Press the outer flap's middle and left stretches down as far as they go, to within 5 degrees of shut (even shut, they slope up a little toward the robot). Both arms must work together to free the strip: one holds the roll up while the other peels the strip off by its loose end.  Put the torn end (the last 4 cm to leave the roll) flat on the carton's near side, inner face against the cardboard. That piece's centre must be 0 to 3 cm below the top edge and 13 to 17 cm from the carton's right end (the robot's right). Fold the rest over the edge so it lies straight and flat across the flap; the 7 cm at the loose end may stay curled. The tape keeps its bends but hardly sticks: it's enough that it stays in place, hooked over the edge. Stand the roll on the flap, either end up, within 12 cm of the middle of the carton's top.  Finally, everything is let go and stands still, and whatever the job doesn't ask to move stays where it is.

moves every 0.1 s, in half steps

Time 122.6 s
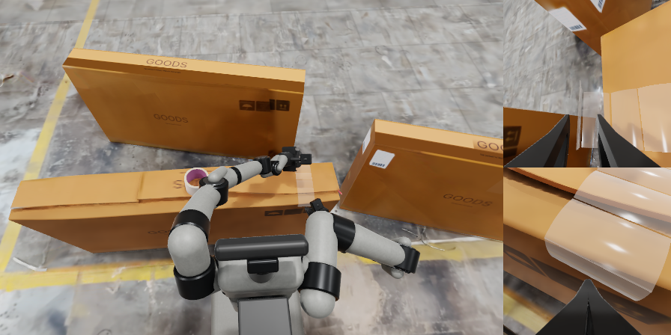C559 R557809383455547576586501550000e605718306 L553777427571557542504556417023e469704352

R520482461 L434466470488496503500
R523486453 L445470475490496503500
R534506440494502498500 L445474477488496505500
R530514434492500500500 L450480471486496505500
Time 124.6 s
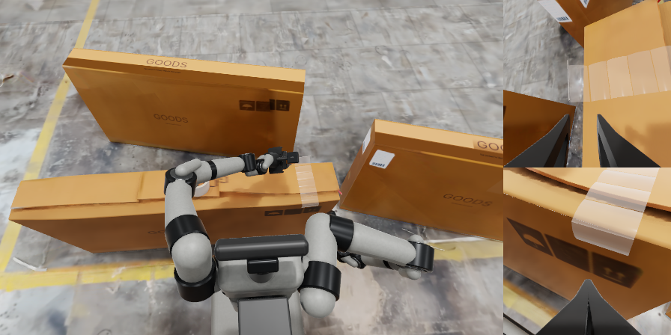C559 R567802368455544577586500551000e609707304 L539767417569563535505544410023e448691351

R506518474492502498500
R505514480
R505508490
R502504494
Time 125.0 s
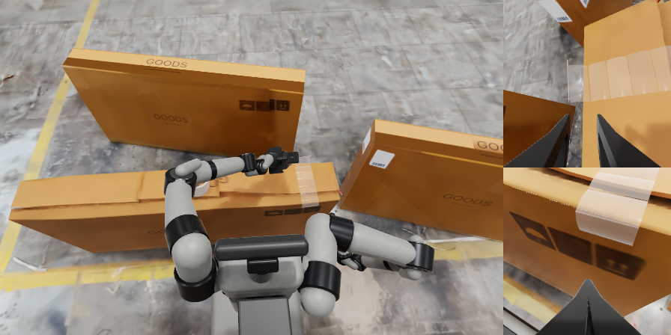C559 R567804366455546577586500550000e609707303 L539767417569563535505544410023e448691351

R502504496
hold
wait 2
L517516519504498496500
L534534536508496494500
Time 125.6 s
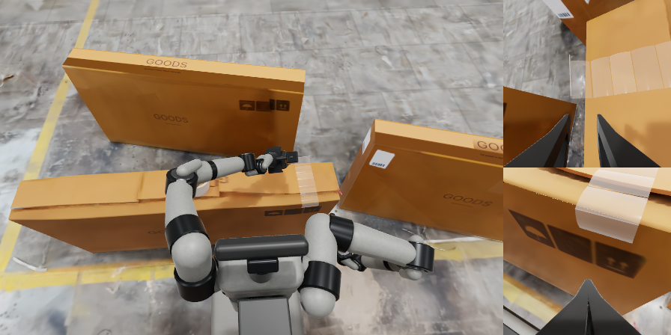C559 R567804366455546577587500550000e609707303 L537770420567564537506545411023e450693351

L546540541511498491500
L568526532511502487500
L568522534513500487500
L554518527509500490500
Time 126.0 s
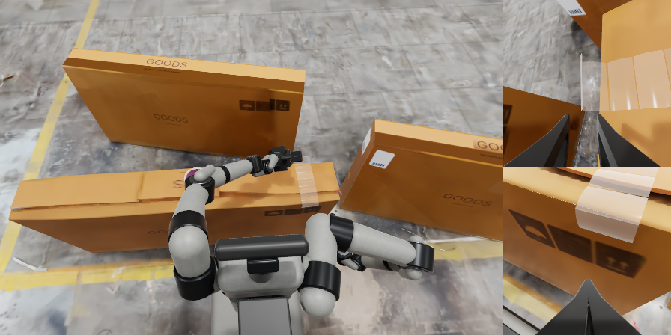C559 R567804365455546577587500550000e609707303 L544778428568560542510549414023e460703353

L549514515504502492500
L547506513504504492500
L538500506504504494500
L536502500502506494500
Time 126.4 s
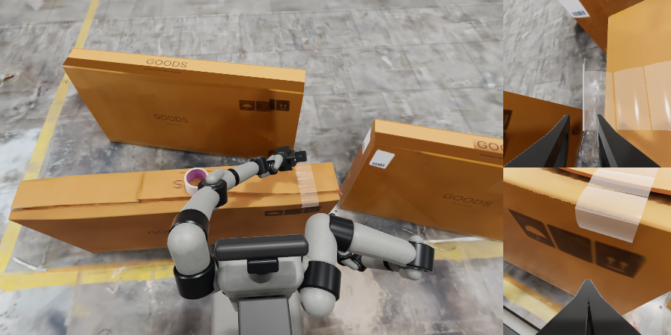C559 R568804365456547577587500550000e609707303 L550782431568558544512551415023e470708352

L534500504502504494500
L530502506
L530496498502506494500
L528494498502506496500
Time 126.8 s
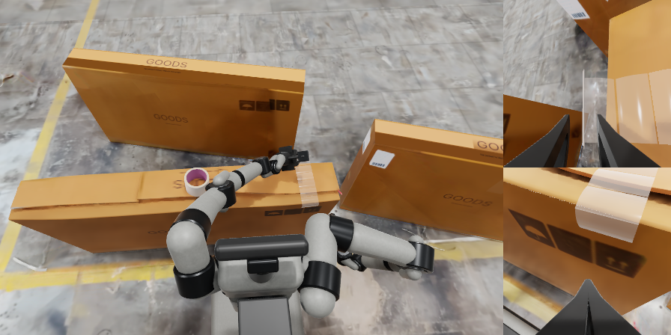C559 R568804365456547577587500550000e609707303 L552784433569558544512551415023e476709352

L522496501
L524496499502504496500
L526496498500504494500
L526496498500504494500
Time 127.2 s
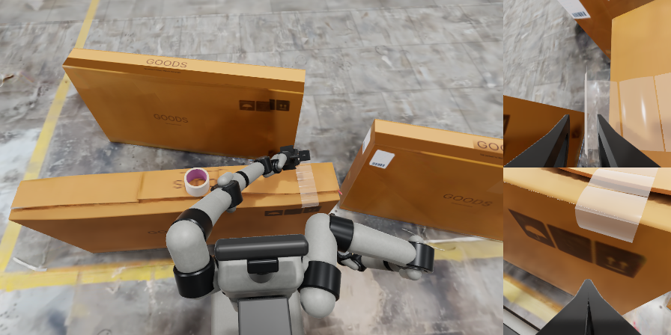C559 R568804365456547577587500550000e609707303 L554785434568558544512551415023e480709351

L524498497502504496500
L524498495502506496500
L520494493502506494500
L514494493502504494500
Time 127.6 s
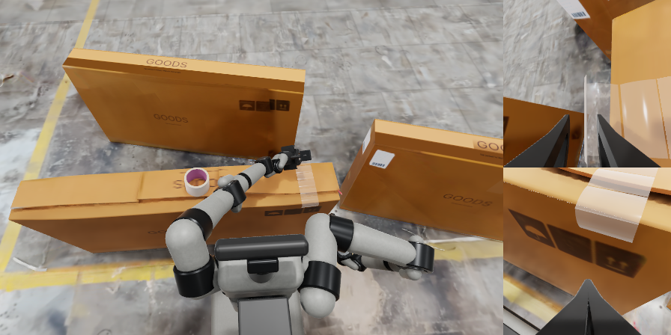C559 R568804365456547577587500550000e609707303 L555786435569558544511551415023e482710351

L514490495502504494500
L512490495
L512490495
L508492498
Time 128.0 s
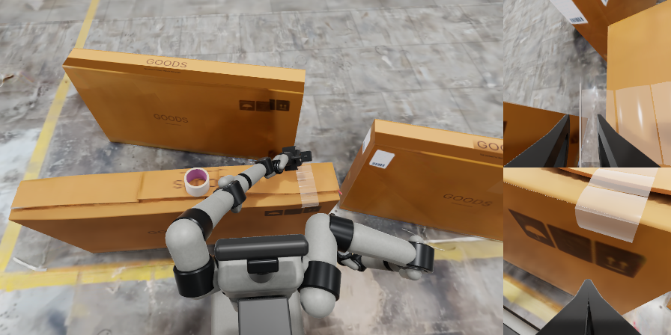C559 R568804365456547577587500550000e609707303 L556785433570557543511550414023e482710351

L504494500
L504494500
L502496502
hold
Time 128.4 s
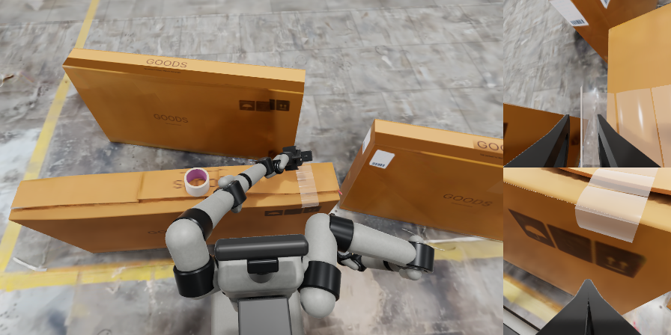C559 R568804365456547577587500550000e609707303 L557785433571556543511551415023e482710351

hold
hold
hold
L500500498500500502477
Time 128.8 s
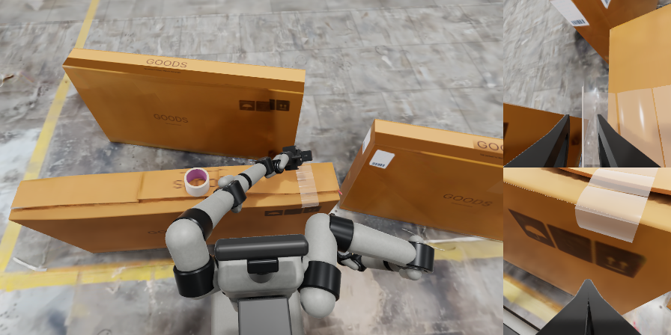C559 R568804365456547577587500550000e609707303 L557785433571556543511551415017e482710351

L500500498500500502477
L500498502500498500489
L500498504
hold
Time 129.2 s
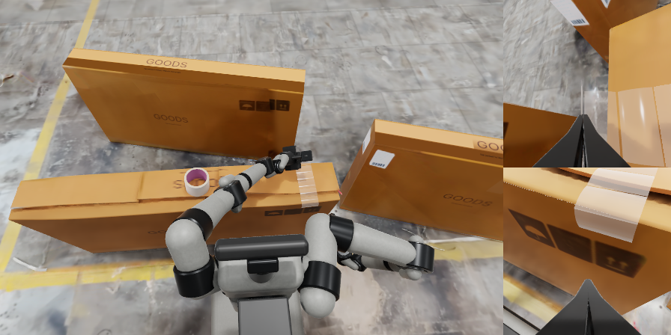C559 R568804365456547577587500550000e609707303 L557785434571556543511551415000e482710351

hold
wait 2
L496502500
L492502500
L484502501
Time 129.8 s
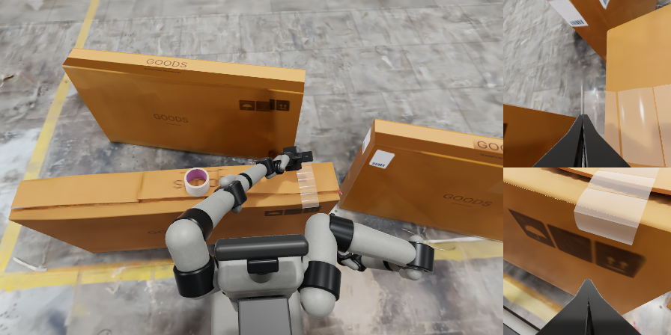C559 R568804365456547577587500550000e609707303 L557785433571556543511551415000e483710351

L480500505
L482498505
L480500505
L480502505
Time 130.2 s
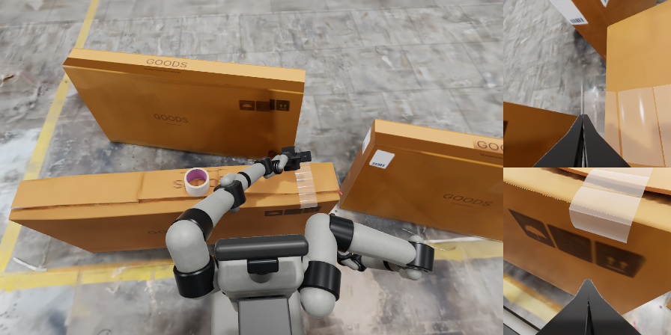C559 R568804365456547577587500550000e609707303 L555785433570557543511551414000e482709351

L486500505
L492496506
L492496506e488504503
L492498504e488506503
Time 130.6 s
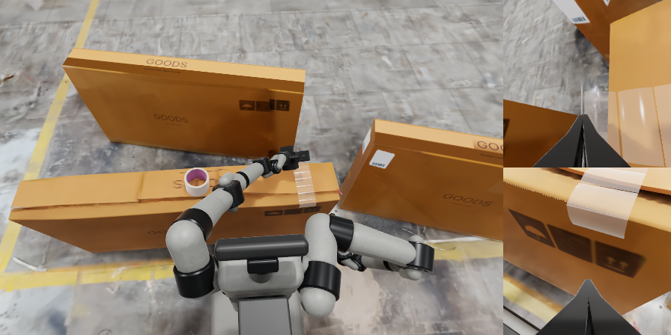C559 R568804365456547577587500550000e609707303 L554784434571556543511551415000e481709351

L492502502
L494504502
L496502500
hold
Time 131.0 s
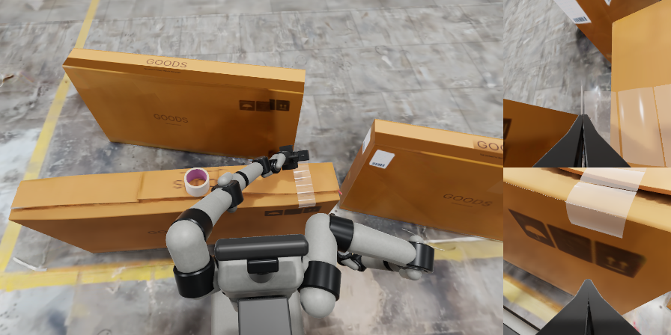C559 R568804365456547577587500550000e609707303 L553784434571556543511551415000e480709351

L496502500
L496502502
hold
hold
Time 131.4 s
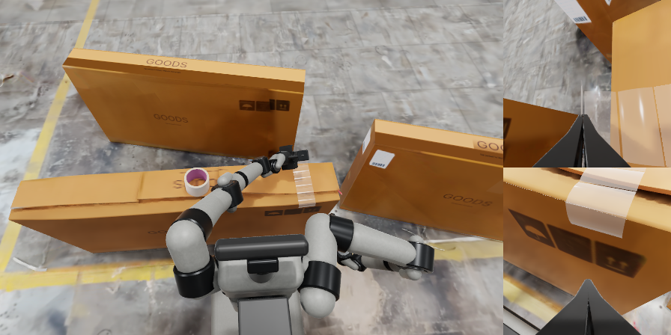C559 R568804365456547577587500550000e609707303 L553784434571556543512551415000e480709351

hold
hold
hold
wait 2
L500500500500500500524
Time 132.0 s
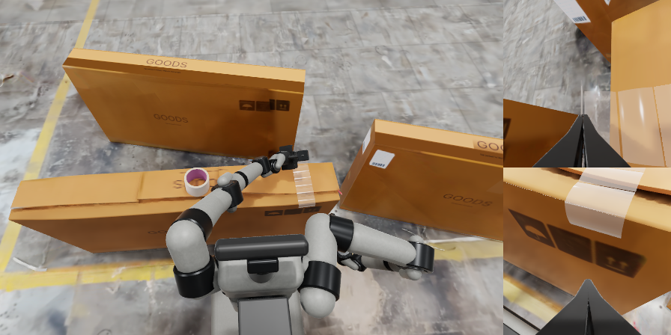C559 R568804365456547577587500550000e609707303 L553784434571556543511551415003e480709351

L500500500500500500524
L500500500500500500519
hold
hold
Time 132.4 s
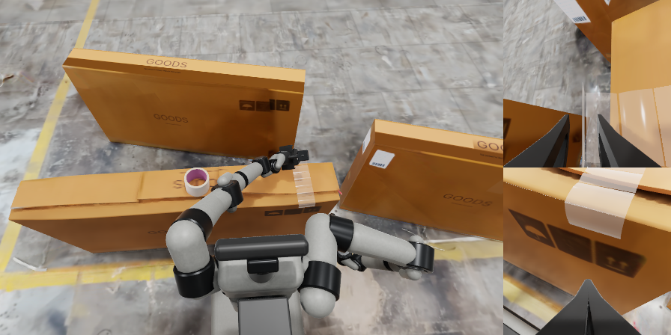C559 R568804365456547577587500550000e609707303 L553784434571556543511551415023e480709351

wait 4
L486488491
L473478482
L457466487
L444466493502496504500
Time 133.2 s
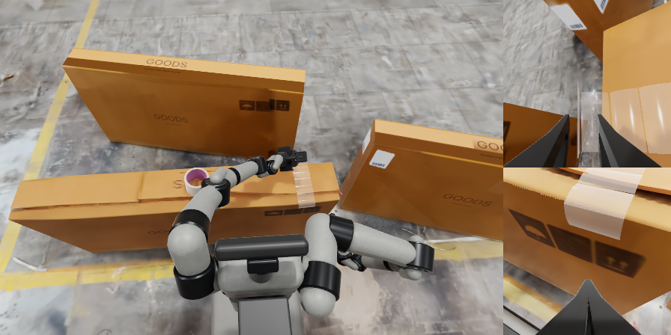C559 R568804365456547577587500550000e609707303 L550780429573555541510551414023e469705352

L431466474496498508500
L426456462494498508500
L419444451491500510500
L413444447487500513500
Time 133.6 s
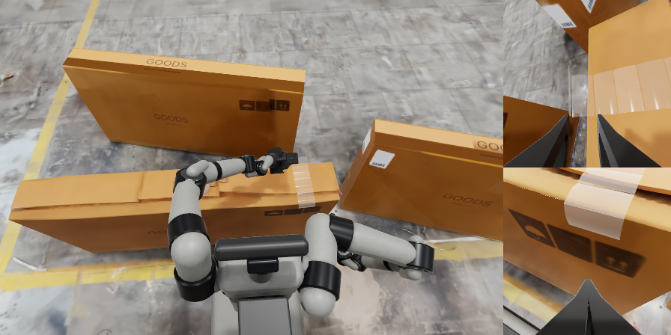C559 R568804365456547577587500550000e609707303 L539770419572560535505546411023e453693352

L440468470491498512500
L470490496498496508500
L490510499
L496510496
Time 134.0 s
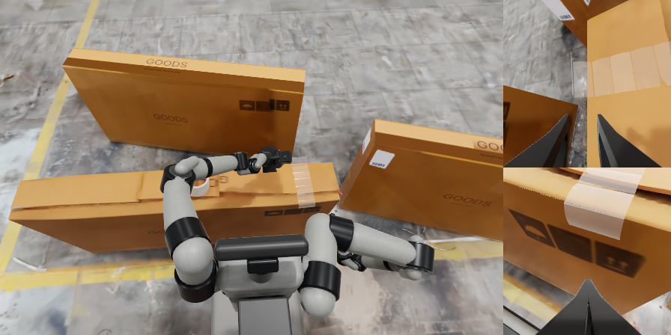C559 R568804365456547577587500550000e609707303 L533766418570562535504545411023e448686350

L496510496
L496510496
L500506494
L502504496
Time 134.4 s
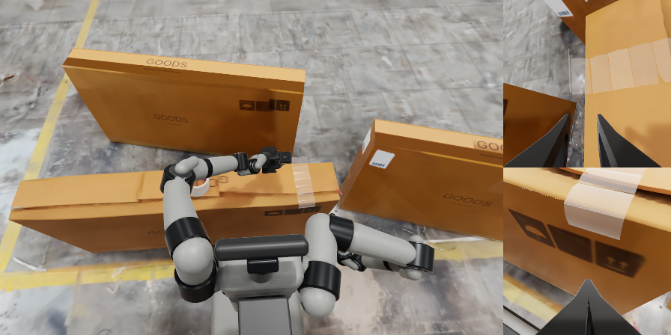C559 R568804365456547577587500550000e609707303 L532767417569564535505544410023e448686350

hold
hold
hold
hold
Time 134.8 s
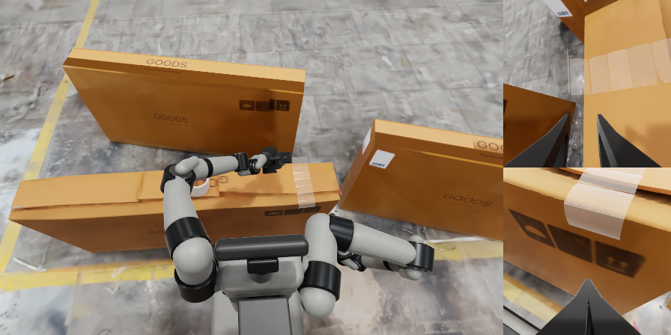C559 R568804365456547577587500550000e609707303 L532767417569564535505544410023e448686350

hold
hold
hold
hold
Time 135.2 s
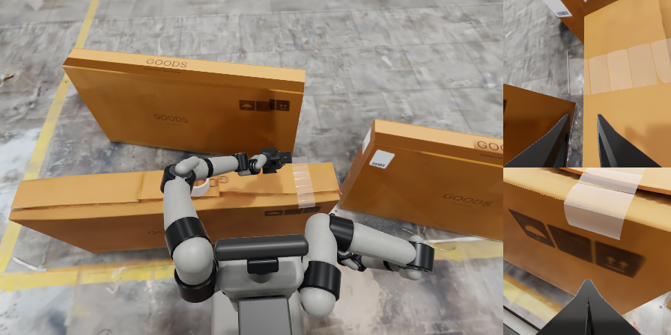C559 R568804365456547577587500550000e609707303 L532768417569564535505544410023e448687350

hold
hold
hold
hold
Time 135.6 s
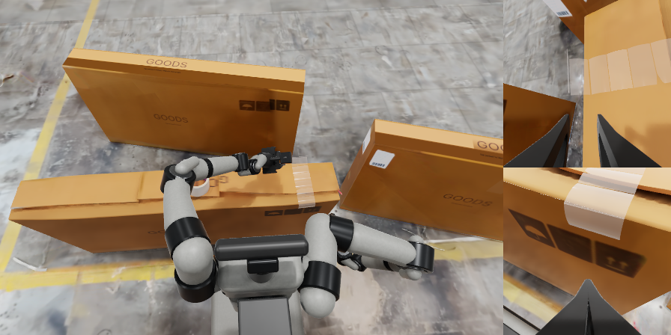C559 R568804365456547577587500550000e609707303 L532768417569564535505544410023e448687350

done
